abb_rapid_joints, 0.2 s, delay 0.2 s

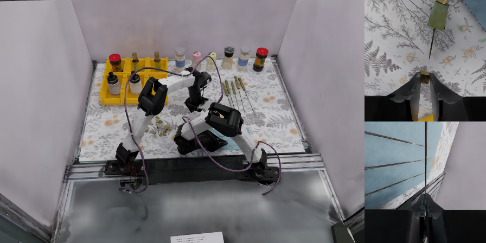R joints 76 125 71 -88 44 60, 137 -152 47, 54 -72 -43, 28 -33 90, 1. L joints -43 129 111 -71 12 87, 323 1 52, -12 -17 -98, -77 64 -2, 13. Camera -593 17 1155, 61 3 -79, 4 -100 0
T_ROB_R: MoveAbsJ [76.0,124.8,71.1,-88.5,43.7,60.3], vmax, fine, tool0;
T_ROB_R: g_MoveTo 0.9;
T_ROB_L: MoveAbsJ [-43.5,129.0,111.1,-70.5,12.0,87.1], vmax, fine, tool0;
T_ROB_L: g_MoveTo 12.9;

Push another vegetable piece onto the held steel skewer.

T_ROB_R: g_MoveTo 0.0;
T_ROB_L: MoveAbsJ [-44.8,129.5,113.7,-74.3,14.3,90.2], vmax, fine, tool0;
T_ROB_L: g_MoveTo 10.0;
